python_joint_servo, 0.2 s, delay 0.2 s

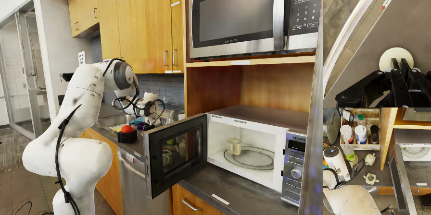R joints 29 34 -6 -96 12 131 84, 611 300 25, -4 10 -99, 93 37 0, 10. Camera -231 -559 504, 74 65 -19, 65 -76 -4
arm.servo_j([0.509, 0.601, -0.099, -1.681, 0.208, 2.279, 1.474])
arm.gripper.move(0.010)

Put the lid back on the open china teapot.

arm.servo_j([0.515, 0.487, -0.115, -1.654, 0.184, 2.137, 1.493])
arm.gripper.move(0.000)
